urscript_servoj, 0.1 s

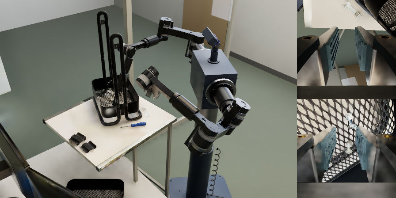R joints 9 66 -68 93 70 -118, 580 -108 89, 35 27 -90, 23 90 36, 25. L joints -26 48 -87 44 -82 76, 363 68 249, -5 -60 -80, 81 -49 32, 20. Camera 539 1559 1251, -9 -82 -56, -99 10 0
servoj([0.1487, 1.1584, -1.1924, 1.6166, 1.2206, -2.0511]) # right
rq_move(180) # right
servoj([-0.4539, 0.8334, -1.5166, 0.7756, -1.4290, 1.3323]) # left
rq_move(194) # left

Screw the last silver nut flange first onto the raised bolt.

rq_move(174) # right
servoj([-0.4492, 0.8375, -1.5180, 0.7793, -1.4264, 1.3296]) # left
rq_move(190) # left
